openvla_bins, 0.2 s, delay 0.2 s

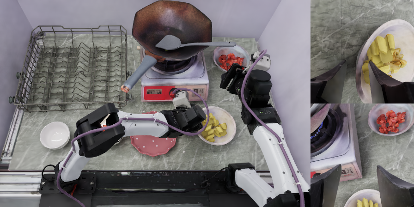R 277 -96 885, -1 -66 75, 96 20 19, 57. L 160 79 999, 37 -19 91, 86 -30 -42, 37. Camera 956, 4 -48 -87

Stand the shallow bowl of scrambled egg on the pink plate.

128 128 128 128 128 128 165 128 128 128 127 128 128 0
